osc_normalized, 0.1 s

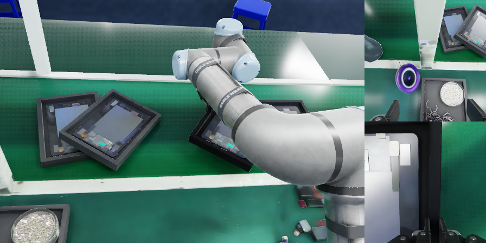R 778 -290 114, -1 -2 -100, 58 82 -2, 15. L 368 343 430, 46 1 -89, 3 -100 0, 88. Camera 1 1 864, 68 -17 -71, -12 -98 12

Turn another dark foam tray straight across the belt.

[-0.001, 0.039, -0.082, -0.005, 0.000, 0.205, 1.00, 0.000, 0.000, 0.000, 0.000, 0.000, 0.000, -1.00]
